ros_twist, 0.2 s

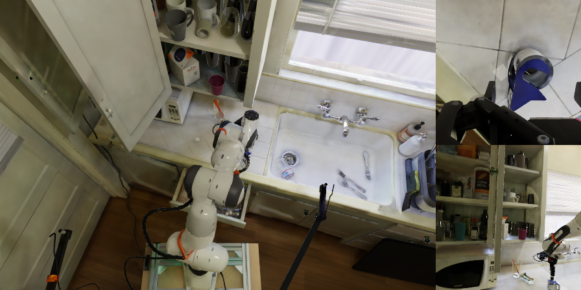R 575 -242 92, 0 0 -100, 59 -80 0, 88. Camera -132 -81 1507, 46 0 -89, -1 -100 0

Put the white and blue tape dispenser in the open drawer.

twist: {linear: {x: 0.002, y: -0.003, z: -0.114}, angular: {x: -0.01, y: -0.01, z: 0.08}}
gripper: {position: 0.088}
